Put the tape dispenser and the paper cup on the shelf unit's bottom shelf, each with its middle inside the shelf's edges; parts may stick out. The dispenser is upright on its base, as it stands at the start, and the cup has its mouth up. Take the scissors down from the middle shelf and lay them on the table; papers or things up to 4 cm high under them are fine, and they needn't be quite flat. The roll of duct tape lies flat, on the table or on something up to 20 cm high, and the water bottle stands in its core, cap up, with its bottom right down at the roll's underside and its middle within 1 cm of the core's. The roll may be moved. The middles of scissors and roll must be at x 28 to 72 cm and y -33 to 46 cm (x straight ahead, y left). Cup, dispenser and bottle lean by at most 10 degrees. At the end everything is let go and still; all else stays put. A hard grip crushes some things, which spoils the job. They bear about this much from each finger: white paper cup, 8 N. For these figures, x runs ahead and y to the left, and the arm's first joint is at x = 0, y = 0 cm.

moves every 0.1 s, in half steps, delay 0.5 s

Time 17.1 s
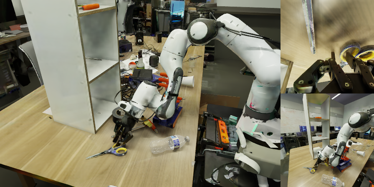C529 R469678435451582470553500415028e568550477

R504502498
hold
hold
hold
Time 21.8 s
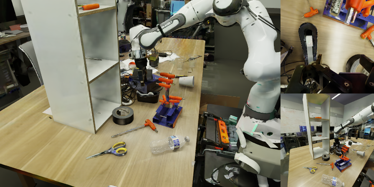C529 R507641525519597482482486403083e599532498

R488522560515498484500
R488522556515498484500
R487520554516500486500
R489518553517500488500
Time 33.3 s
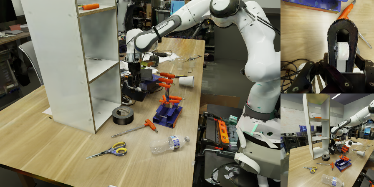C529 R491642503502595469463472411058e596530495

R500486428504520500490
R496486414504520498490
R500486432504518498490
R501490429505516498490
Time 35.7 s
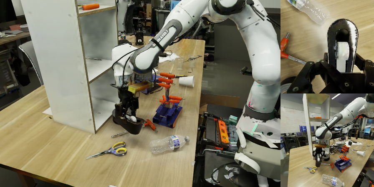C529 R488645433513595471442483420058e582523471

R503528439506508489490
R504532432505508487490
R503528448506508489490
R501532445507508490490
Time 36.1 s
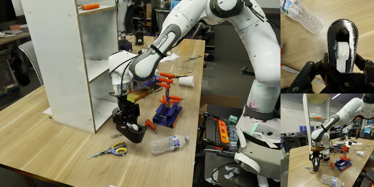C529 R490649423518595473441489420058e578525466

R502534442507508490490
R503536439507506490490
R503532448505506491490
R501532458506506493490
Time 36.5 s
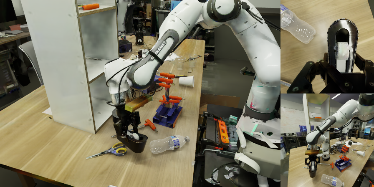C529 R492654411524593473440493420058e573529461

R499528470506506495490
R498526477506506495490
R498522481506506495490
R498520486505506496490
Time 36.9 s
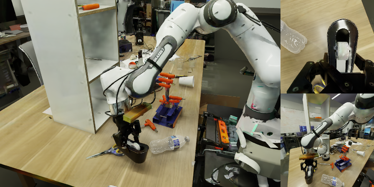C529 R493657402528592474440495420058e570533458

R499516487505506498490
R498516492505508498490e493508484
R500514491505508498490
R499514489505506498490
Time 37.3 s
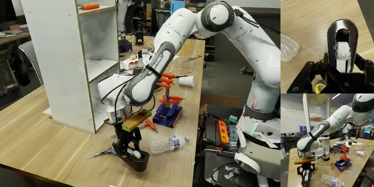C529 R494661397530592474440497420058e567536455

R500510487505508498490
R498506492504508498490
R498504496504508498490
R498502501504508498490
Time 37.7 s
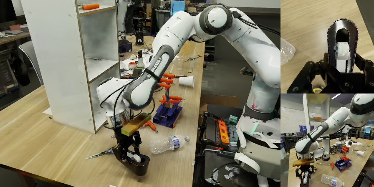C529 R494663394531591474440498420058e566538454

R499502503504508498490
R501502502504508498490
R503502501504506498490
hold
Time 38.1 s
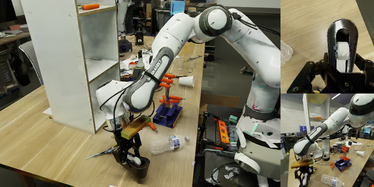C529 R494664393532591475441498420058e565539453

hold
hold
hold
hold
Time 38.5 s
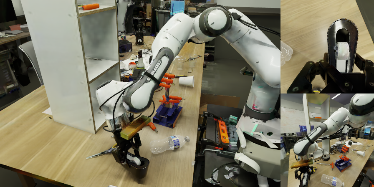C529 R494665393531592475439499421058e565539452

hold
hold
R500512491
R501526484499500498490
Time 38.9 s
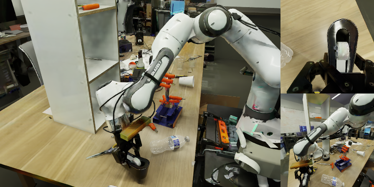C529 R494665393532592475438500422058e565540452

R502532479
R500536480
R498538486
R493536490
R491534495
R491528495
R491522495
R493516494
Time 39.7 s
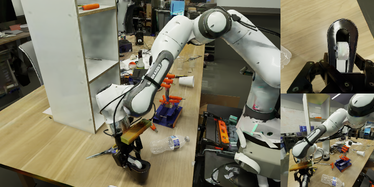C529 R495668391533591476438502421058e564541450

R493512494
R493510494
R493510494497500503525
R494510496499500503525
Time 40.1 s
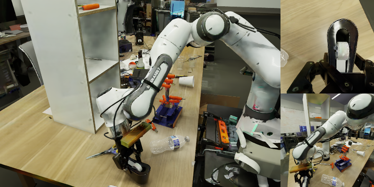C529 R495671391533591476438502422058e563543450

R497508497498500501525
R499506498498500501518
R502508499500500500509
R504510500
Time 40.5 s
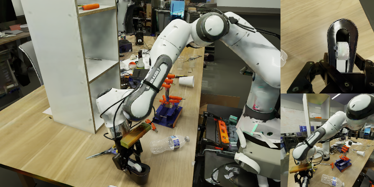C529 R494672391533591475437501422058e563544450

R504508500
R503506501
hold
hold
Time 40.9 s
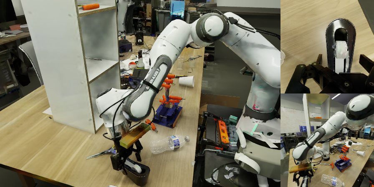C529 R494672390532591475437500422083e562544450

hold
hold
R501498502505500506500
R501498502510500513500
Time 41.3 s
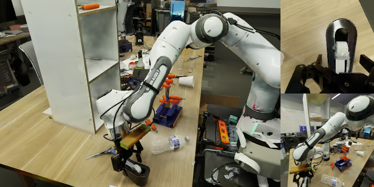C529 R494673390532591475437500422083e562545450

R503496503519500522500
R511494504527500530500
R517488508534500537500
R519482513541500541500
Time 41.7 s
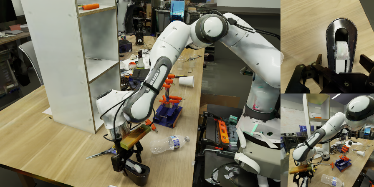C529 R493673390531592475437500422083e562544450

R520478515541500543500
R518474516540502543500
R516474517540502543500
R515474519538502544500
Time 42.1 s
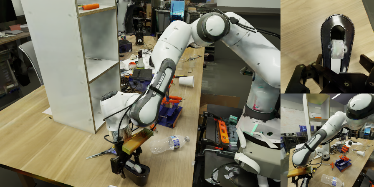C529 R491675389518597483437498422083e564541446

R515472519538502544500
R513472518535502543500
R510472517535504543500
R507472516533504544500e567478386
